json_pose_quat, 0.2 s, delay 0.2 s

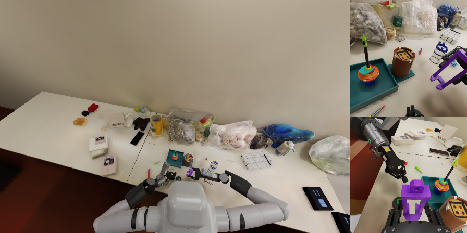R 309 -74 161, 25 89 -39, 97 -23 12, 44. L 321 50 111, 50 -67 -55, -68 -70 23, 0. Camera -42 72 1269, 65 -1 -76, 0 -100 2
{"right": {"position": [0.309, -0.074, 0.161], "rotation": [0.303, -0.631, -0.544, -0.463], "gripper": 0.044}, "left": {"position": [0.321, 0.050, 0.111], "rotation": [0.270, 0.835, -0.281, 0.388], "gripper": 0.000}}

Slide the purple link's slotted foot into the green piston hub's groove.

{"right": {"position": [0.303, -0.079, 0.125], "rotation": [0.355, -0.603, -0.607, -0.378], "gripper": 0.033}, "left": {"position": [0.316, 0.057, 0.086], "rotation": [0.296, 0.882, -0.255, 0.262]}}
